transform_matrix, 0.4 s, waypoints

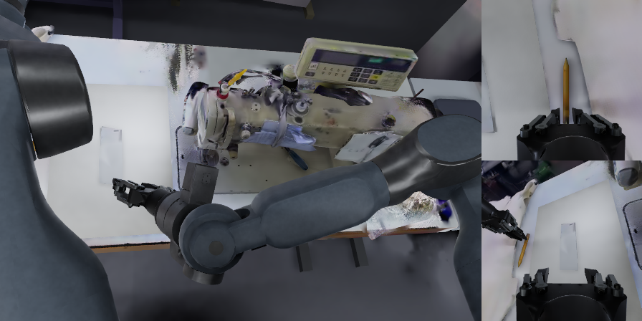R 438 208 98, 57 40 -72, 2 -88 -47, 59. L 592 403 26, -2 1 -100, 14 99 0, 20. Camera 146 198 840, 40 -26 -88, -11 -96 24
right matrix: 0.825 0.019 0.565 0.438 -0.253 -0.881 0.399 0.208 0.506 -0.472 -0.722 0.098; gripper: 0.059
left matrix: -0.990 0.140 -0.018 0.592 0.139 0.990 0.006 0.403 0.018 0.003 -1.000 0.026; gripper: 0.020

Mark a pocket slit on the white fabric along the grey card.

right matrix: 0.825 0.019 0.565 0.438 -0.253 -0.882 0.399 0.208 0.506 -0.472 -0.722 0.098; gripper: 0.060
left matrix: -0.990 0.139 -0.014 0.571 0.139 0.990 0.006 0.396 0.015 0.004 -1.000 0.101; gripper: 0.060
